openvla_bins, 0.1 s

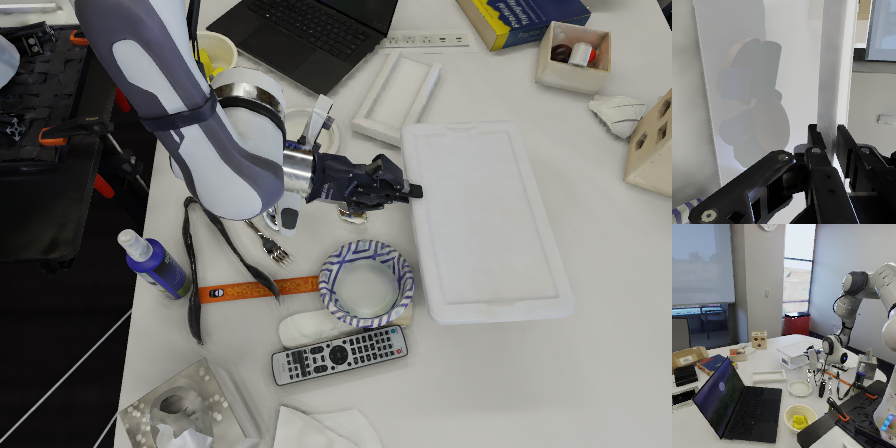R 115 -47 660, 94 13 30, 33 -43 -84, 15. Camera 689, 0 -45 -89

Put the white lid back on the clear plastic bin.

128 128 128 128 128 128 1
